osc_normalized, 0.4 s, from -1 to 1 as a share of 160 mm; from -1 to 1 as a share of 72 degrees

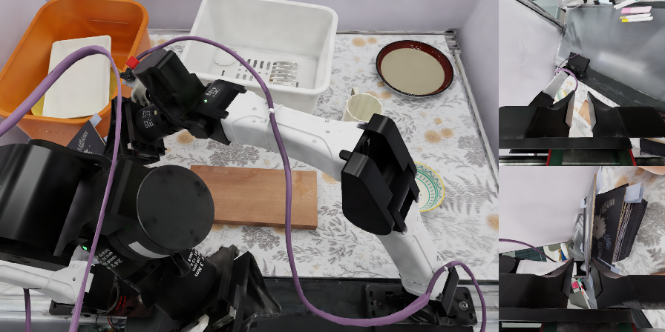R 197 264 214, -9 88 -47, 33 -42 -84, 32. L -69 4 361, -46 -66 -59, -36 75 -56, 26. Camera -118 8 775, 48 2 -88, 3 -100 -1

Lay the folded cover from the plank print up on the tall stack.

[-0.023, 0.024, -0.046, -0.012, -0.033, 0.020, 0.30, 0.000, 0.000, 0.000, 0.000, 0.000, 0.000, 0.43]
